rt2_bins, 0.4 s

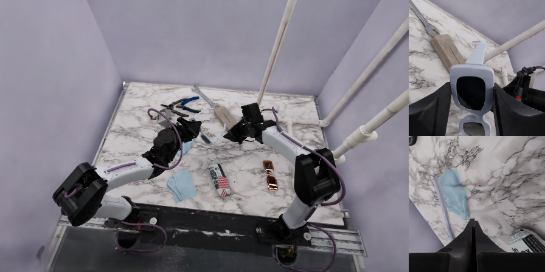R 373 -58 122, 48 40 -78, -48 -63 -62, 0. L 350 84 221, 96 -29 -5, -16 -67 72, 45. Camera -158 10 923, 54 3 -84, 9 -100 2

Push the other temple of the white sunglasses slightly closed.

0 129 128 129 128 128 128 255 128 128 128 128 128 128 255
